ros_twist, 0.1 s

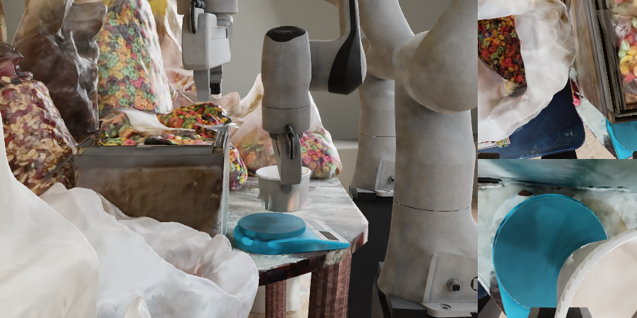R 223 108 119, -1 -13 -99, 14 -98 13, 4. L 332 310 312, -2 -1 -100, -1 -100 1, 78. Camera 184 1150 386, 12 -97 -21, -99 -12 0

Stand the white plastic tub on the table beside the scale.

right_twist: {linear: {x: -0.046, y: -0.141, z: -0.001}, angular: {x: -0.01, y: -0.01, z: -0.09}}
right_gripper: {position: 0.000}
left_twist: {linear: {x: 0.000, y: 0.000, z: 0.000}, angular: {x: 0.00, y: 0.00, z: 0.00}}
left_gripper: {position: 0.078}
